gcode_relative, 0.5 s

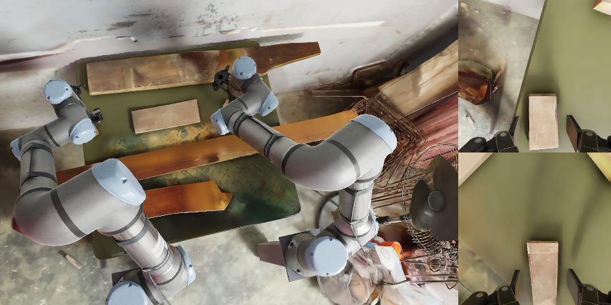R 624 -165 19, 0 -1 -100, 74 -68 0, 58. L 629 407 20, 0 0 -100, 29 -96 0, 59. Camera 120 86 1239, 25 -15 -96, -20 -97 10

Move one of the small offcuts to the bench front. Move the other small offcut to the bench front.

T1 G91 G1 X0.6 Y0.8 Z0.3 A0.1 B0.1 C0.0 S0.4
T2 G91 G1 X0.1 Y0.2 Z1.6 A0.1 B-0.2 C0.0 S0.0
